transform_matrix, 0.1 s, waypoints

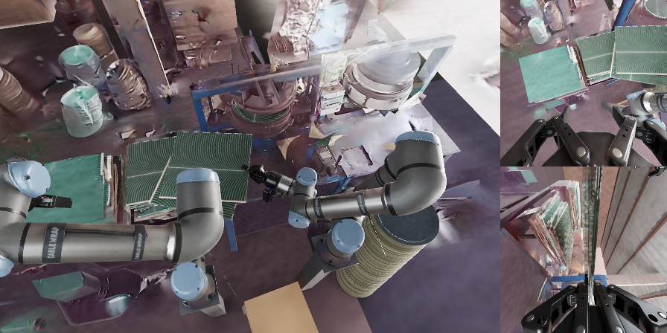R 396 -1 230, 68 74 0, 0 0 100, 8. L 247 608 515, 30 -10 -95, -30 -95 0, 88. Camera -231 138 1261, 52 -13 -85, -26 -97 0
right matrix: -0.738 0.002 0.675 0.396 0.675 0.001 0.738 -0.001 0.000 1.000 -0.002 0.230; gripper: 0.008
left matrix: 0.906 -0.298 0.300 0.247 -0.282 -0.954 -0.096 0.608 0.315 0.002 -0.949 0.515; gripper: 0.088

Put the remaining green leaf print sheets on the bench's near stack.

right matrix: -0.765 -0.005 0.644 0.399 0.644 0.002 0.765 0.000 -0.005 1.000 0.002 0.230; gripper: 0.000
left matrix: 0.906 -0.297 0.302 0.247 -0.281 -0.955 -0.095 0.608 0.316 0.001 -0.949 0.515; gripper: 0.087
